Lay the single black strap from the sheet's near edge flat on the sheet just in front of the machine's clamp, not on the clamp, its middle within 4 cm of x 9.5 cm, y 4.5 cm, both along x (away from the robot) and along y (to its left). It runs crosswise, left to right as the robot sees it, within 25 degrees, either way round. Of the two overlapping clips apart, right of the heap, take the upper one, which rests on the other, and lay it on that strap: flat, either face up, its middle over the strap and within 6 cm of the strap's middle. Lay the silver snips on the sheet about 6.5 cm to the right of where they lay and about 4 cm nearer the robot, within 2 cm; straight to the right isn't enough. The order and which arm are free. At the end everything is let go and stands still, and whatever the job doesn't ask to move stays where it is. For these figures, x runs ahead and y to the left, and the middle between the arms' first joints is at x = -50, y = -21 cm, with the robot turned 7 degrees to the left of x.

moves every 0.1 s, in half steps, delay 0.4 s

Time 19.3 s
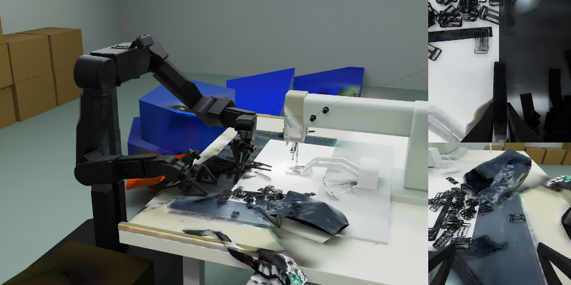C520 R500684632588536468466499406099e383683663 L529689687490591460406504533015e502648775

L593470581492498467500
L581482560494498470500
L564496547499500479500
L551514524500500489500
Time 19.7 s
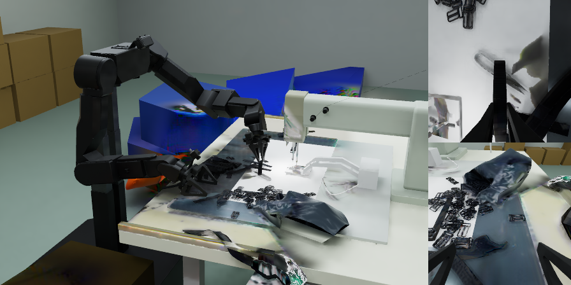C520 R500684632588536468466499406099e383683663 L550687705517588455411533531015e504643789

L552520513502498495500
L544516510
L529506498
L518498491
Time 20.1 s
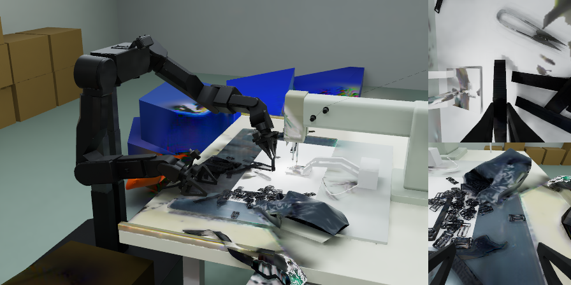C520 R500684632588536468466499406099e383683663 L562689714530581451418549530015e504640796

L520496497
L521486499
L515484501
L513484500499498498514
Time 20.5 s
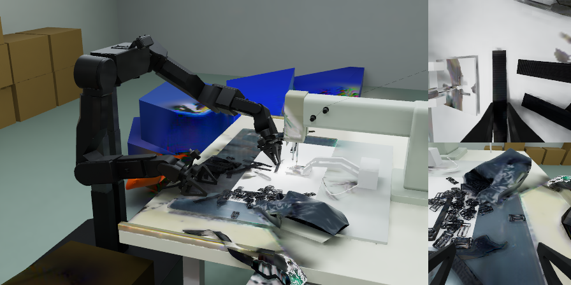C520 R500684632588536468466499406099e383683663 L567696716531582452418549530015e505638794

L513484500499498498512
L511486500499500498508
L511486500
L507490502
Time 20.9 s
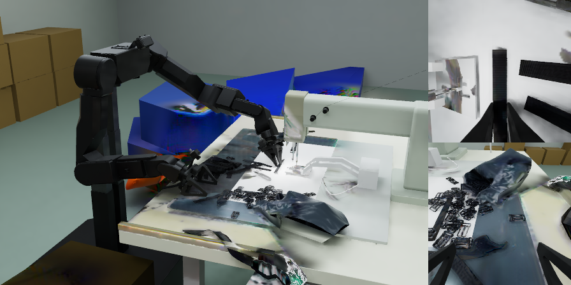C520 R500684632588536468466499406099e383683663 L568697715532582452418549529017e506638793

L509490501
L506490500
L506492500
L502494499
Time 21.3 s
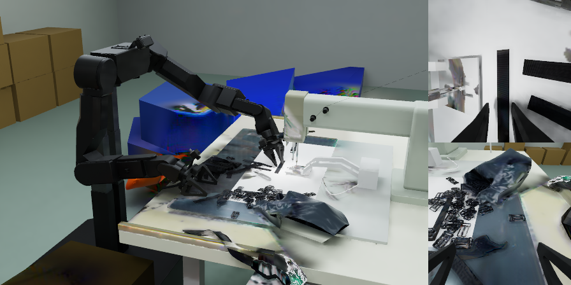C520 R500684632588536468466499406099e383683663 L569696715532581452418549529026e506637793

hold
hold
L490480501
L478462504
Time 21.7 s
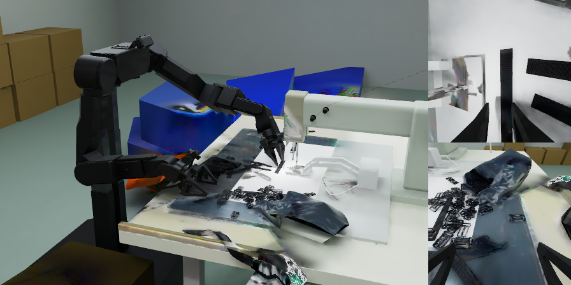C520 R500684632588536468466499406099e383683663 L570695715533581452418550529026e506637793

L468454488495492504506
L469458484493480509506
L457490462488466521507
L446508439486454531505
L442514417482452534507
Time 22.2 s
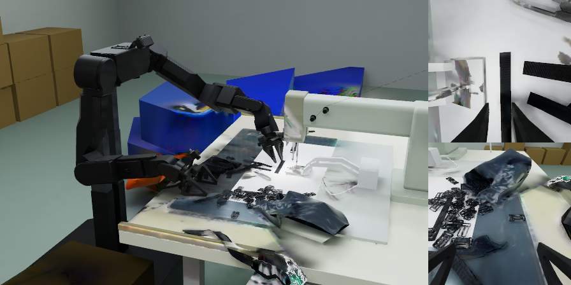C520 R500684632588536468466499406099e383683663 L568690715533582454417549528027e506638793

L448510419482452534505
L454508431484450533506
L455508433484450531505
L454510438484460527505
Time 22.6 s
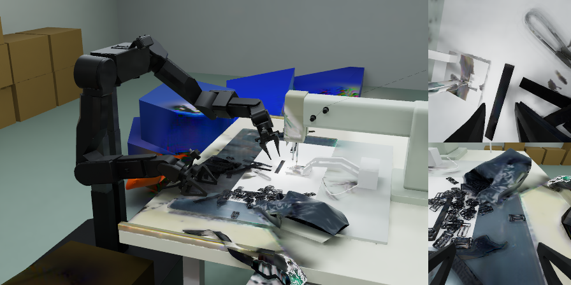C520 R500684632588536468466499406099e383683663 L562687710534586461407536499035e500647789

L457510445487468524500
L471508466492474518500
L476506475492482513500
L483510489497490510500
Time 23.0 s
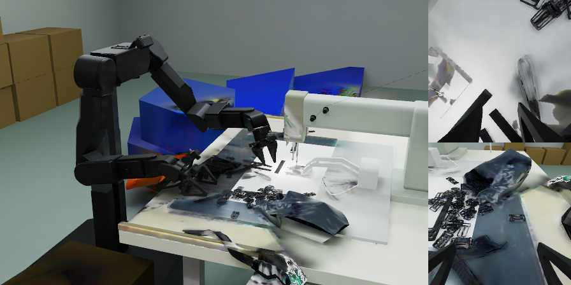C520 R500684632588536468466499406099e383683663 L556688697529589466409514461042e493657774

L485510495498494505500
L491510499
L489510500e496504506
L489510500e498504505
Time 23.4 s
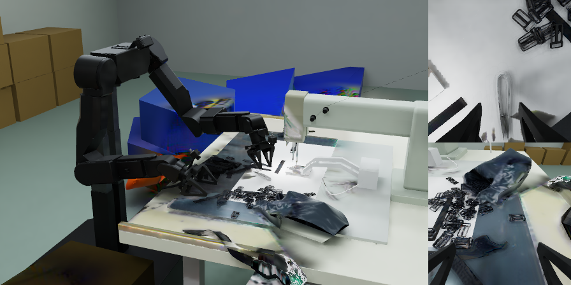C520 R500684632588536468466499406099e383683663 L551688690525591466416503446043e489661766

L490510501
L494506506
L493506505
L495506504
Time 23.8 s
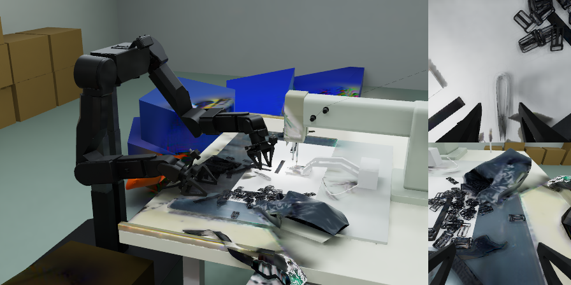C520 R500684632588536468466499406099e383683663 L551689689525591466417501444043e489661765

L499504504
L501500504
L501500504
hold
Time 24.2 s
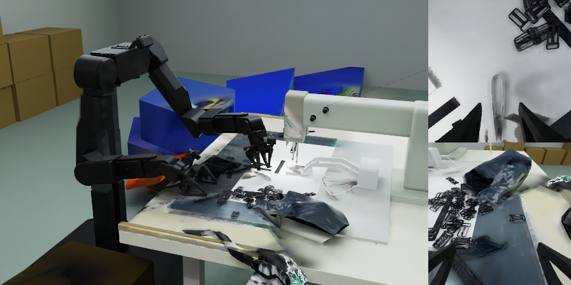C520 R500684632588536468466499406099e383683663 L550690689524591466417501444043e489662765

hold
hold
L504514499500500500493
L509528497500498500493
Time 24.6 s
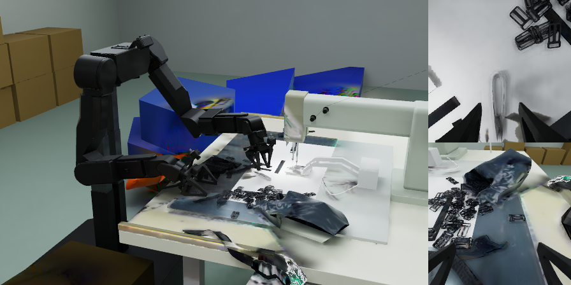C520 R500684632588536468466499406099e383683663 L550690689524591466417501444043e488662766

L506536500503498503495
L502540499506500504500
L501532497
L499526498
L499522496
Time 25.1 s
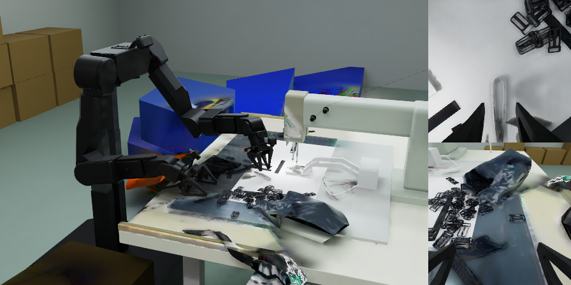C520 R500684632588536468466499406099e383683663 L551692689525590464418500443036e488662766

L497522497
L497518497e508494504
L495514498e508494504
L501508502504502501475
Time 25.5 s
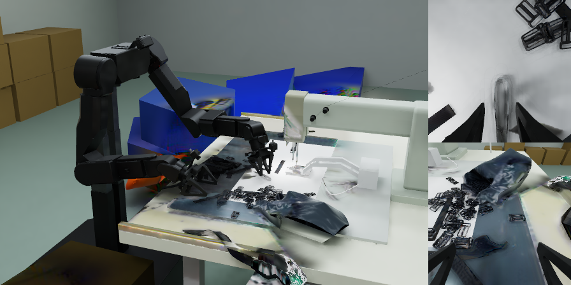C520 R500684632588536468466499406099e383683663 L552695689525590464418500443036e489662766

L506504504502500499475
L504504501502500499488
L504504501
L503506501
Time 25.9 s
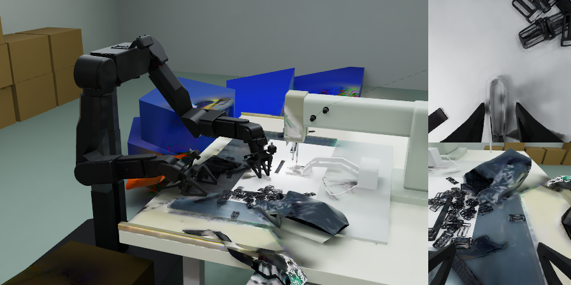C520 R500684632588536468466499406099e383683663 L551698688524590465417500444030e489661766

L499508503
L499508503503500501506
hold
hold
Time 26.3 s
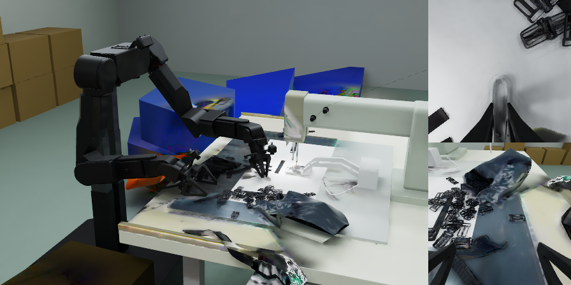C520 R500684632588536468466499406099e383683663 L551698688525590465418500443016e489661766

hold
hold
hold
L493482498
L486464497
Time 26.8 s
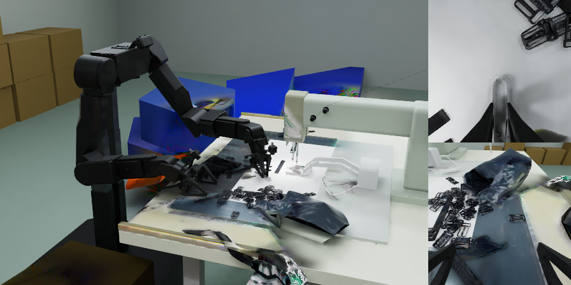C520 R500684632588536468466499406099e383683663 L551698688525590465417501444016e489661766

L473456484497514499500
L463452469492528496500
L452464462494542496500
L444474456494552496500
L452480462496548495500
L463478467496540495500e530472502
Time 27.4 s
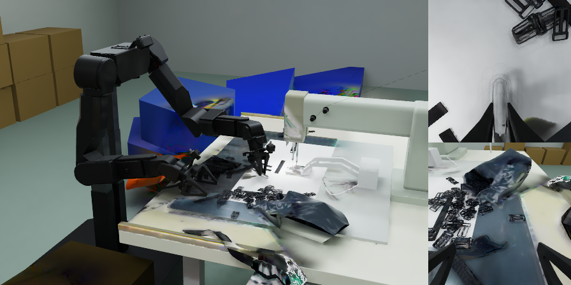C520 R500684632588536468466499406099e383683663 L547695688520592466414500448016e490661766

L482480474496526495500e530470502
L495492487500518494500
L497506491499510496500
L499510492
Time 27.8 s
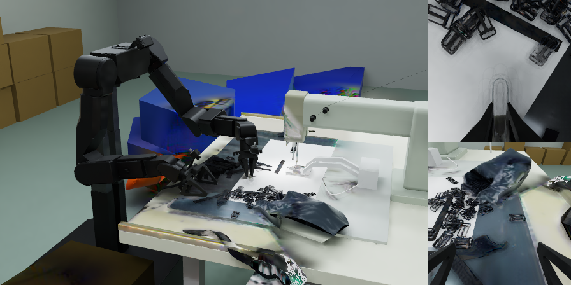C520 R500684632588536468466499406099e383683663 L534694681506591460402497481016e491660766

L502506493
L502504495
L500498494
L501494496
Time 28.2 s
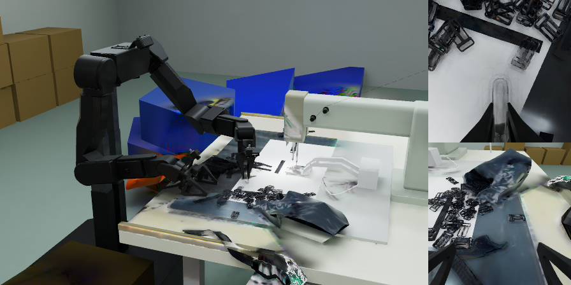C520 R500684632588536468466499406099e383683663 L532696678502591459400499491016e494656767

L499494496497500499514
L501494496497500499514
L500492494499502498510
L502490495
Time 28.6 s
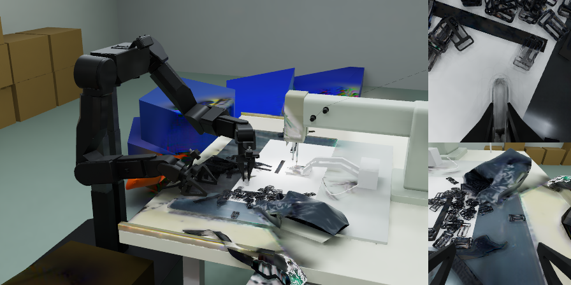C520 R500684632588536468466499406099e383683663 L532698678503591459400499491016e494656766

L500492494
L500492494
L500492494
L500492494
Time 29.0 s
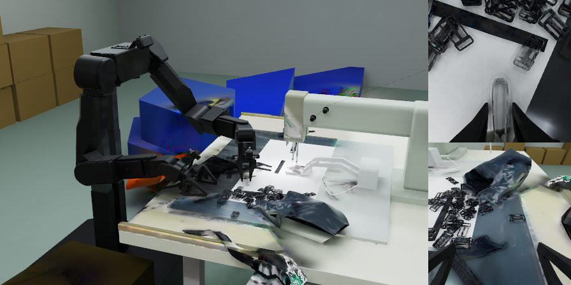C520 R500684632588536468466499406099e384683663 L532698678503591459400499492028e494656766

L501492496
L501494497
L501494497
L501494497
L501496497
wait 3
R511504490500500506494 L498480501
R520506480502500512494 L498462501
R545506454502502518483 L501436510494500500510
R560508436503502526486 L509424526493498498510
R566510430504502528480 L524444566494498496506
R562512431504502528488 L531470599e519478600
R548518445502500525487 L535492632e515472626
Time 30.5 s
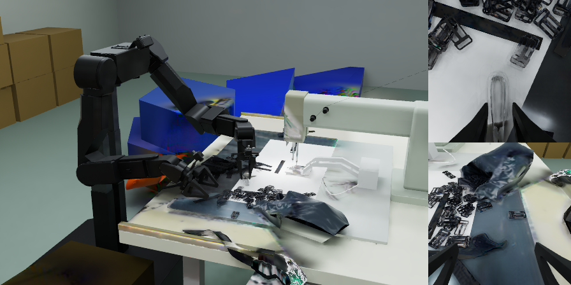C520 R502686630585543468466498406089e387682661 L531694679502592461400499493030e495656768

R539514454502500518493 L532504650507498495500
R524514472503500514494 L523500636
R518508485501500508500 L519500631
R511504494 L518508634e489456612
